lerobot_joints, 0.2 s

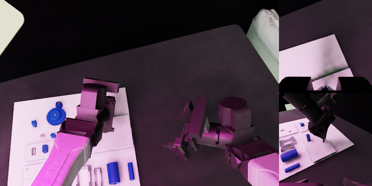R joints -4 79 38 2 -49 -32, 335 -159 108, 56 72 -42, 79 -61 0, 73. L joints -29 121 91 -22 0 0, 450 6 54, 54 -29 -79, -48 -88 0, 9. Camera 158 -2 769, 44 -15 -89, -32 -95 1
{"right_j1.pos": -3.7, "right_j2.pos": 78.9, "right_j3.pos": 38.3, "right_j4.pos": 1.5, "right_j5.pos": -49.0, "right_j6.pos": -31.8, "right_grip.pos": 99, "left_j1.pos": -28.5, "left_j2.pos": 121.1, "left_j3.pos": 90.8, "left_j4.pos": -22.1, "left_j5.pos": -0.2, "left_j6.pos": 0.1, "left_grip.pos": 13}

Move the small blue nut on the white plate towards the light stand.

{"right_j1.pos": -3.7, "right_j2.pos": 78.9, "right_j3.pos": 38.3, "right_j4.pos": 1.5, "right_j5.pos": -49.0, "right_j6.pos": -31.8, "right_grip.pos": 100, "left_j1.pos": -28.4, "left_j2.pos": 115.4, "left_j3.pos": 90.1, "left_j4.pos": -21.9, "left_j5.pos": -0.3, "left_j6.pos": -0.1, "left_grip.pos": 0}
